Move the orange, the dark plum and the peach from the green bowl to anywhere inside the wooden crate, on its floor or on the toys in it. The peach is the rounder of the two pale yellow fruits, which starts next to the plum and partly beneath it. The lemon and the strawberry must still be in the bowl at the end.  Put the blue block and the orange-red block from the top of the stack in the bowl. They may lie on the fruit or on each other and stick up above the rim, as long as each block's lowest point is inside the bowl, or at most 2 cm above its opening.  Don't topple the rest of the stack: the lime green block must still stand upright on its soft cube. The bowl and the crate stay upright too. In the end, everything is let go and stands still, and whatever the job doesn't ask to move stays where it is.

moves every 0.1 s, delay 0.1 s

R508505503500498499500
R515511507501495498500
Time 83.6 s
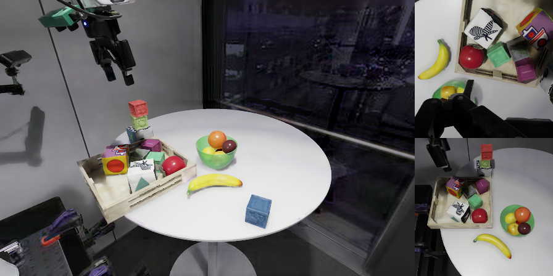C528 R441536390510599508423502564083e360460290

R526519512501491497500
R536526515502489496500
R539527515501489496500
R541529516501489496500
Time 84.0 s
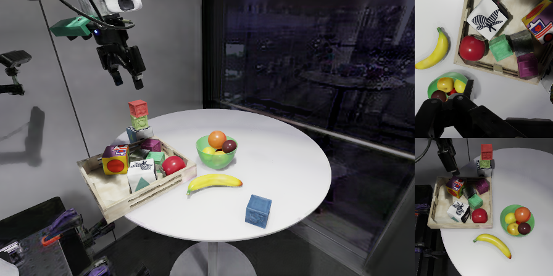C528 R446541393512599511418503558083e363459293

R541528517501488496500
R542527518501487495500
R532518513500491496500
R532517514500491496500
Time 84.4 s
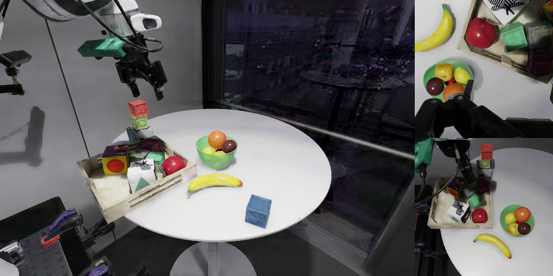C528 R457550397514598514412505548083e371457300

R535517517501490496500
R540519519502488495500
R532515516501491497500
R531520517501492497500
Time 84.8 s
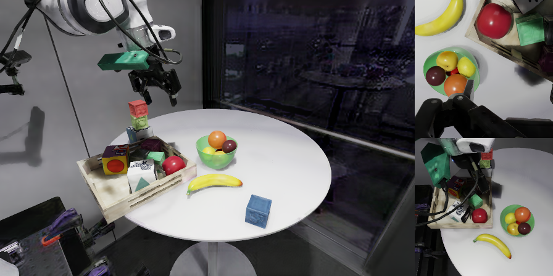C528 R465556400516597517408508539083e377456306

R531523521501492497500
R534527523502491497500
R527521519501493498500
R529522521502492498500
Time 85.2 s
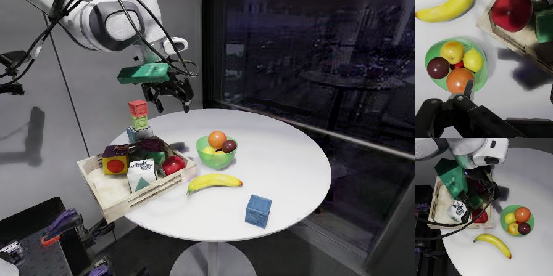C528 R473563404518597519406512531083e384457313

R532521523502491498500
R536522525503489497500
R529517520502492498500
R532519521503492498500
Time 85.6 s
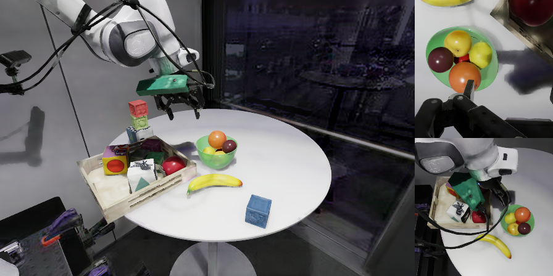C528 R481570408519596521404514522083e392459320

R534520522503491497500
R538521523503489496500
R533517519502492497500
R532517517502493497500
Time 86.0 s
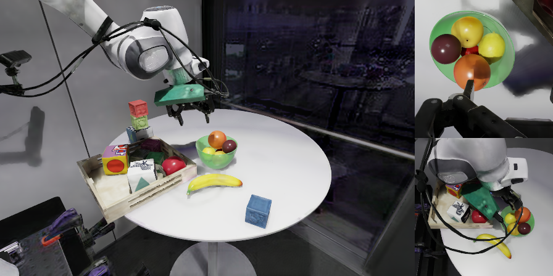C528 R489576412519595525402516513083e399462327

R530514516502493498500
R528512515503493498500
R525510515503494498500
R522508514503495498500
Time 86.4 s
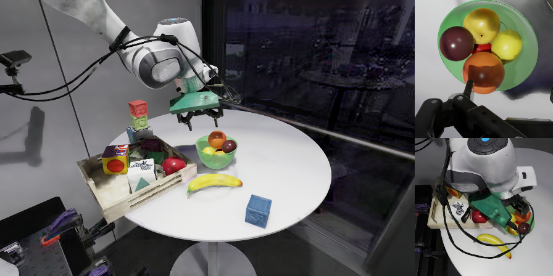C528 R496582415519594527402518506083e405465332

R517506513502497498500
R515504512502497499500
R513503511502498499500
R513503510503497499500
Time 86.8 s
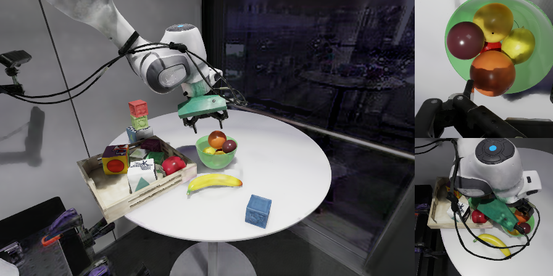C528 R500584417520594528402520502083e408467334

R514504510503498499500
R513504509502498499500
R511502508
R509500508
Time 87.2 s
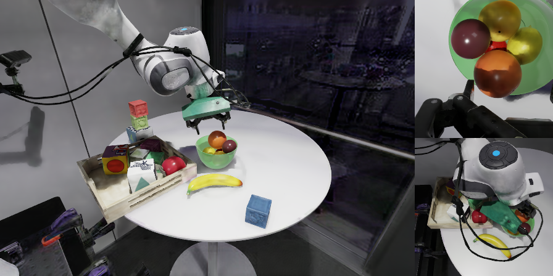C528 R502586418520594529402521500083e410469336

R507499507
R506498507
R506498506
R506498506
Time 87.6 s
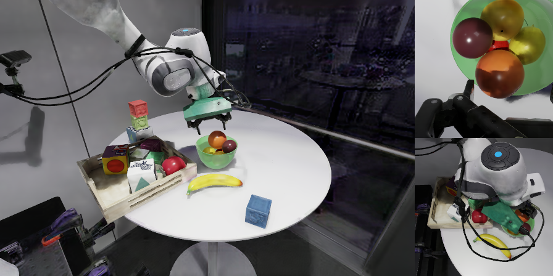C528 R502586418520594529402521499083e411469336

R505499505
R504500503
R502501502
hold
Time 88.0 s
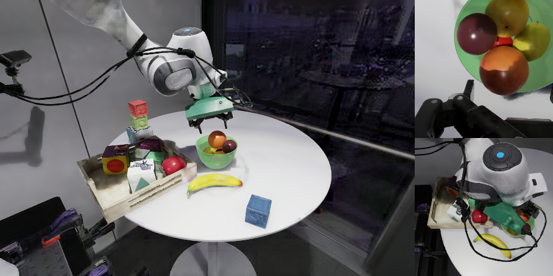C528 R504586419520593530402521500083e412470336

hold
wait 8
R503509502
R506517504500501500500
R508524506
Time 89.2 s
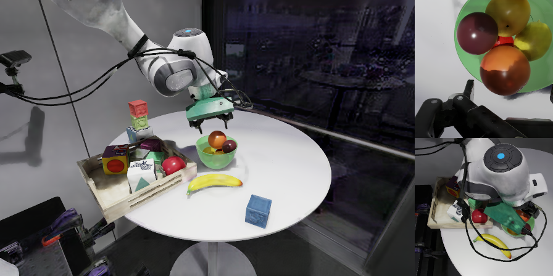C528 R504586420520593530402521500083e412470337

R510526508500502501500
R510525508
R510520508
R508513506
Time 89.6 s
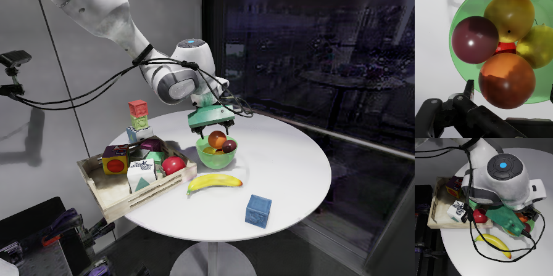C528 R506593421520593530402520501083e415473340

R506510505
R504508505
R503509504
R503511504
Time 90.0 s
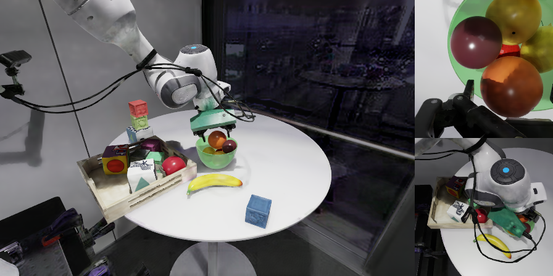C528 R507596422520593530402520502083e417475341

R503511504
R504509504
R504506503
R503504503
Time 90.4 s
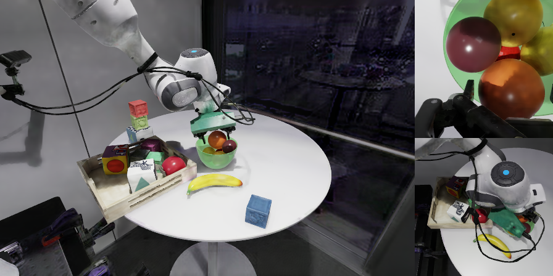C528 R507598422520593530402520502083e418476342

R503502502
R502502502
R502502502
R502502501
R501502501
hold
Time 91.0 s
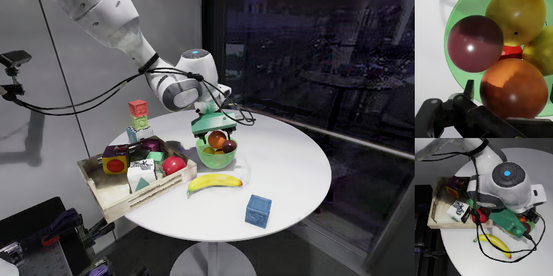C528 R507598423520593530402520502083e419477342

hold
hold
hold
hold
R500500499500500500464
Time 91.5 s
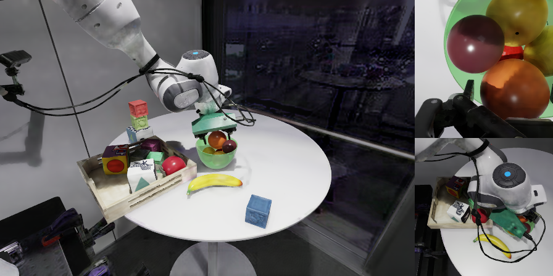C528 R508599423520593530402520502083e419477343

R500500499500500500464
R500500499500500500465
R499500499500500500479
R499501499500500500481
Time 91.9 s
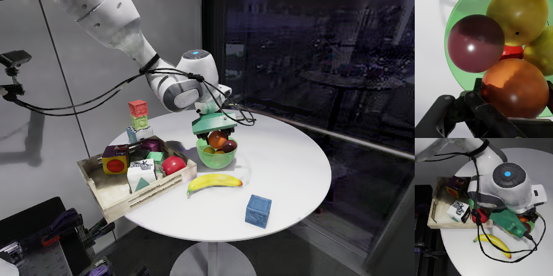C528 R508599423520593530402520502066e419477343

R499501499500500500481
R499501499500500500481
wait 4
R496493496
R494486494
R491475492
R489463490
R489452490
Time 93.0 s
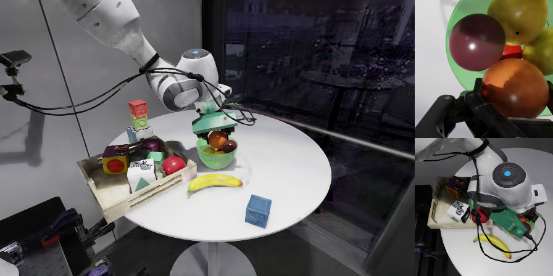C528 R508597423520593531402521502066e419477342

R488446489
R489457488
R490471487
R491485488497501501490
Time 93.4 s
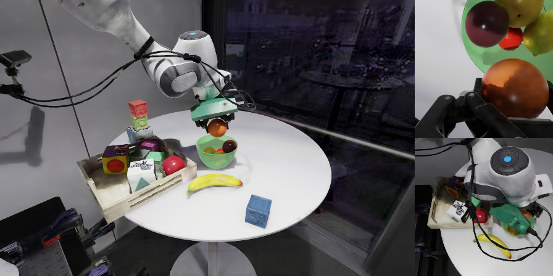C528 R507585424521592533402521501066e415472339

R492494489497501501490
R493496490497502501490
R494495491497502501490
R495493492
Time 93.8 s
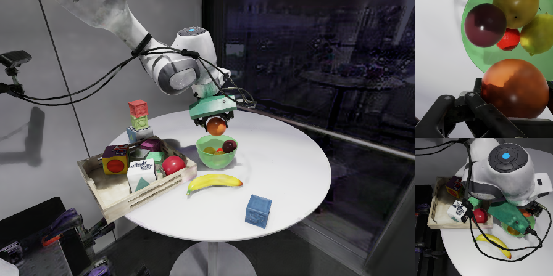C528 R506585422520593532402521501066e413471337

R495492495
R495493498
R496497500
R498500501
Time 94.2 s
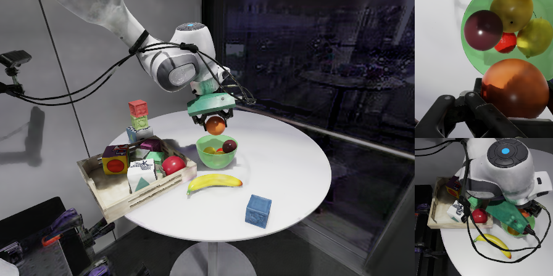C528 R505582420520593530402520502066e412470336

R500503501
R502503500
R503502501
R503502501
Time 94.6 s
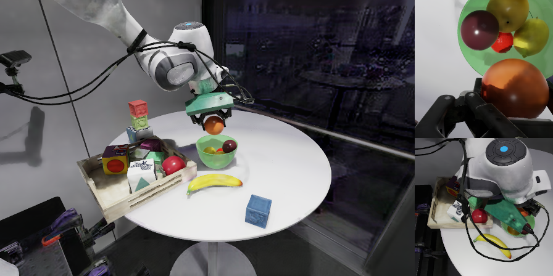C528 R504582420520593530402520502066e411469336

R503501502
R503501502
R503501502
R503501502
R503501502
R493501498500501501490
R483502493499503502490
R469502487498505503490
R456500481497507504490
R448496477496508504490
R458492479498506503490
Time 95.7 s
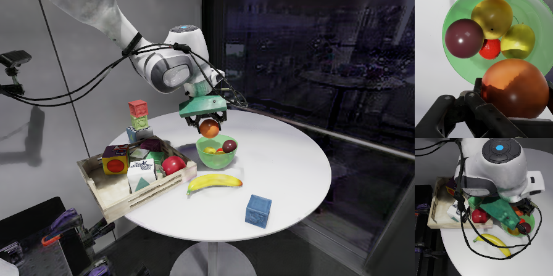C528 R499585418518595526402517507066e409468335

R457490477498506503490
R456491475498506503490
R451493472497507504490
R457494476497506504490
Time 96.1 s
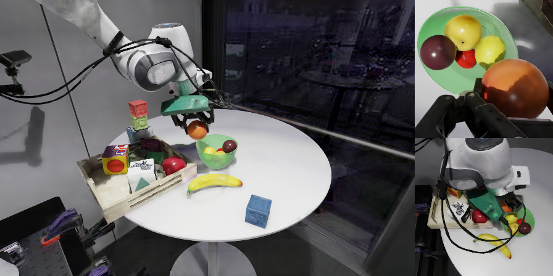C528 R488585414517596523402515513066e403464331

R455494476497506504490
R454493475497507504490
R450494473497508504490
R457493477497506504490
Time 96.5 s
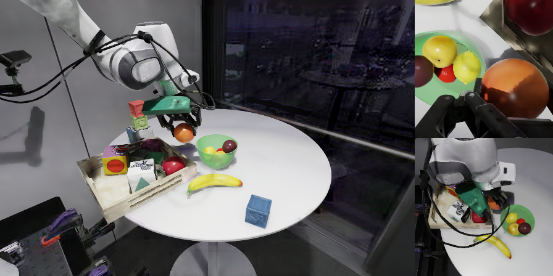C528 R477585409515597518403512519066e397461326

R455493476498506504490
R453493476497506504490
R449493474497507504490
R456493478498506503490
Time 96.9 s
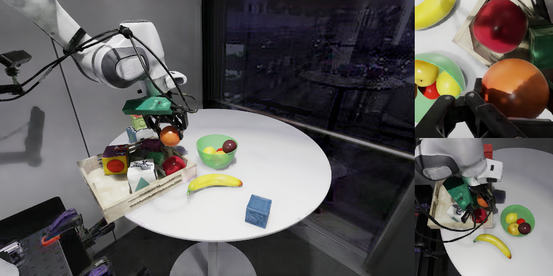C528 R466585404512598514404509525066e391459321

R455492478498506503490
R454492476497507503490
R450493475497507504490
R457493479498506503490
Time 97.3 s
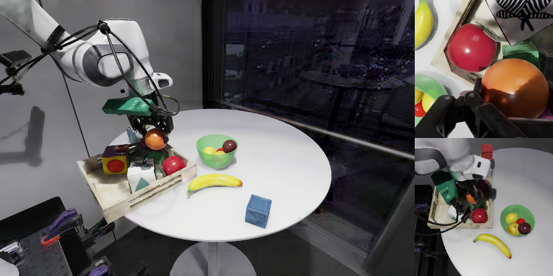C528 R455585398509599510405506532066e385457315

R456493478498506503490
R454493476498506503490
R450494475497507504490
R458493479498506503490
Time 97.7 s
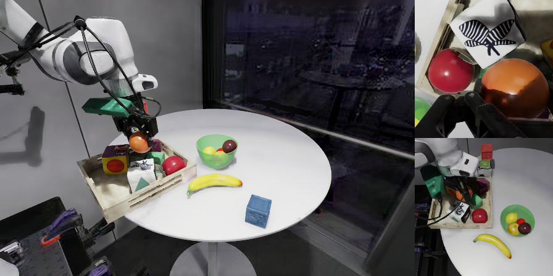C528 R443585393506600506408504538066e380456309

R456493479499506503490
R454493479499507503490
R448494477499508504490
R458493482500506504490
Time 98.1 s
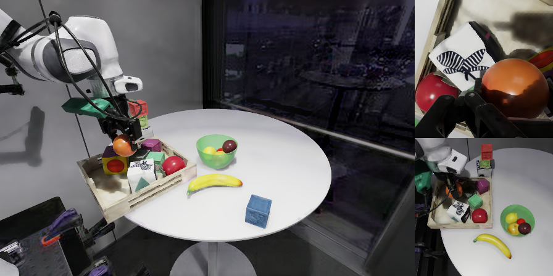C528 R433585388504600502410503543066e374456303

R462493483500506503490
R464493483500506503490
R471505487500505503490
R477516491501503502490
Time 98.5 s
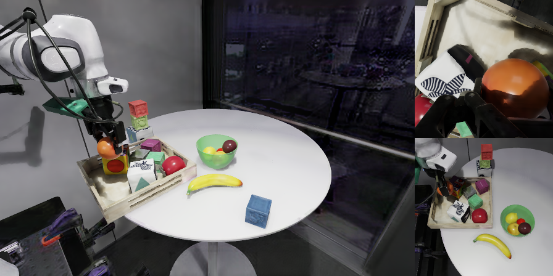C528 R423585384501600499412502548066e369457298

R485530495
R490538499
R493542502
R494536504
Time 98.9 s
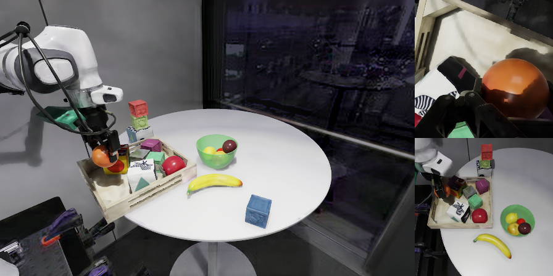C528 R420591381502600499413502549066e370457299

R495533505
R496528506
R496524505
R496521504
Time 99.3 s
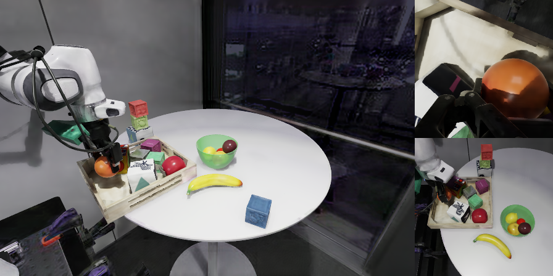C528 R420600382501600499413501549066e375456306

R497517504
R497512503
R497511502
R497511501
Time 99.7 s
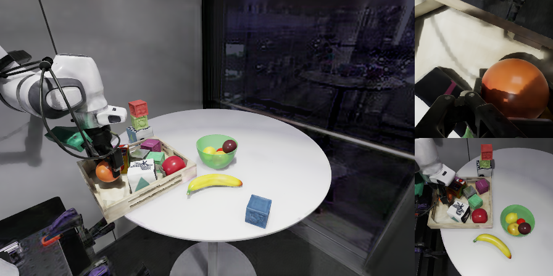C528 R419604382500600499413501549066e378456311

R497512501
R497513500
R497511499
R497509499
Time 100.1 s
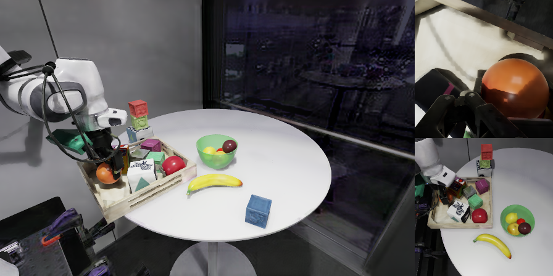C528 R419606382500600499413500549066e379457313

R498506499
R498505500
R498504500
R498504500501501500514
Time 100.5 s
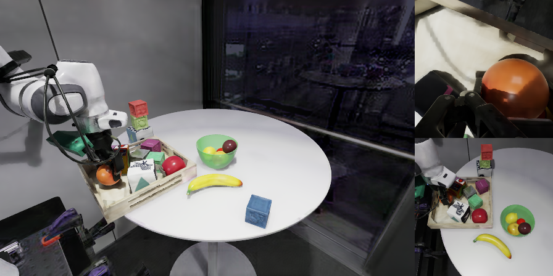C528 R419607382500600499413500549066e380457314

R498503499501501500512
R499503499501501501512
R500501499500501501507
hold
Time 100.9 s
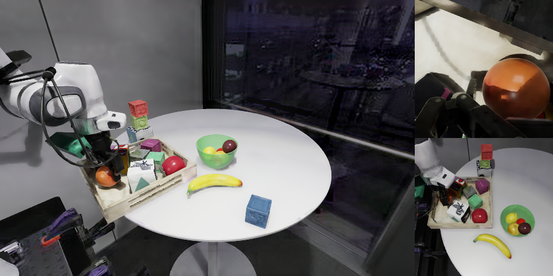C528 R418608382500600500414500550078e380457315

hold
hold
hold
hold
hold
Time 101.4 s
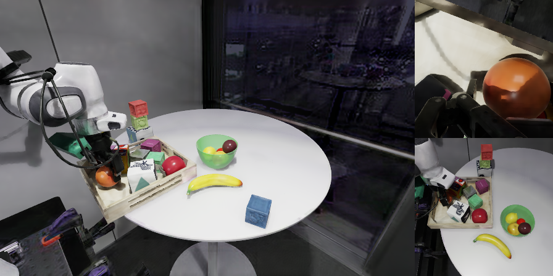C528 R419608382500600500414500551078e380457315

hold
hold
hold
hold
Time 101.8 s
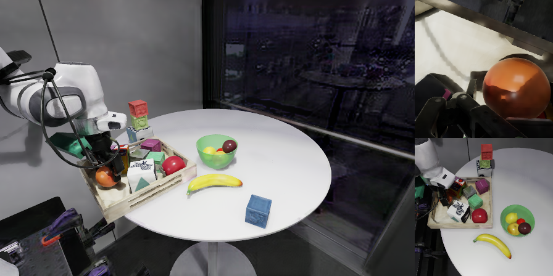C528 R419608382500600500414500550078e380457315

hold
R500488499
R499477498
R500457498
R500439498
R510439500502503497500
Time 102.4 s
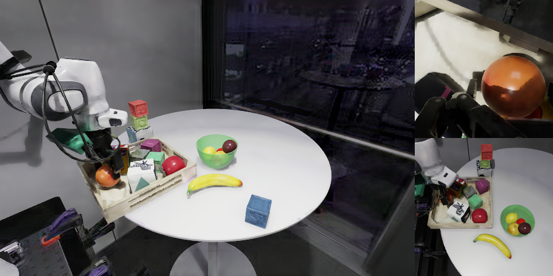C528 R418604382497600497414499550078e378457312

R519446502503506495500
R531464505502511494500
R539480507500515494500
R546490510498517494500
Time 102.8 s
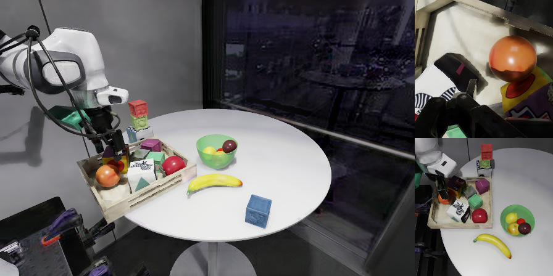C528 R423590385500600500416500555078e371457303

R535497509497513496500
R536500512497513496500
R539502514496514496500
R546501516496516495500
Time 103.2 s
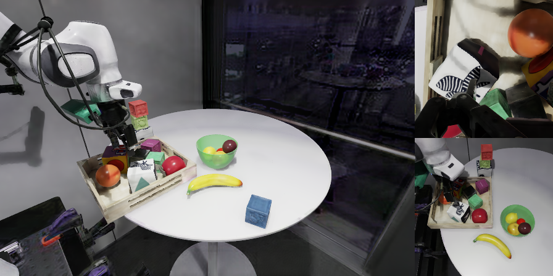C528 R434587387504600500424503565078e374456307

R538501514497513496500
R539501514497514496487
R541500515497515495487
R546498516496517494487
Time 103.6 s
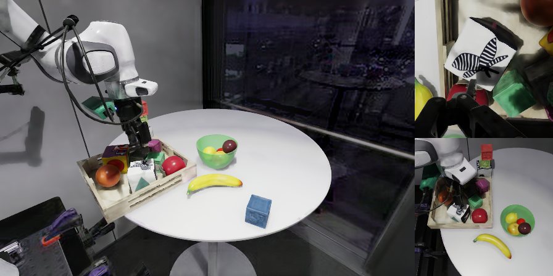C528 R445587391506600498434506575072e380457314

R537499513497513495500
R539499514497513495500
R542500515497515495500
R547498516496517494500
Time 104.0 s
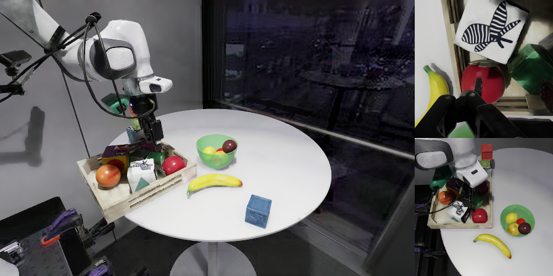C528 R456587395509599495445509583066e387458319

R539499513497513495500
R541502513497513495500
R544505513497515495500
R550506513497517494500
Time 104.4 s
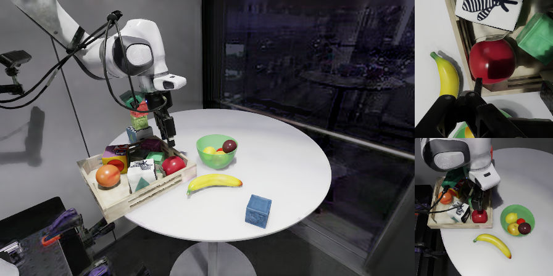C528 R467586398511599492457512589066e394460324

R541506511497513495500
R543506511497513494500
R545505512497514494500
R550503514496517493500
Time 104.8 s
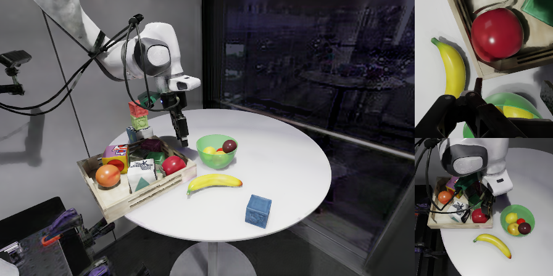C528 R478588402513599489469514594066e402463330

R542501512497513494500
R543500514497514494500
R545499515497515493500
R550497516496517492500
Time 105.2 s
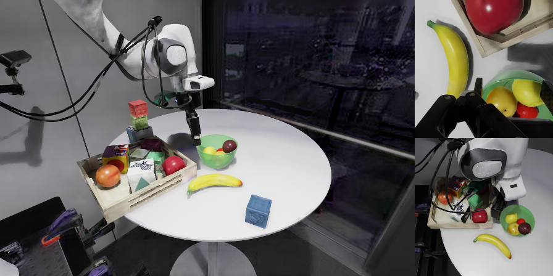C528 R489588405513598486483516597066e409468335

R541497514496513493500
R539498515496512493500
R536498514496511493500
R534497513496511493500
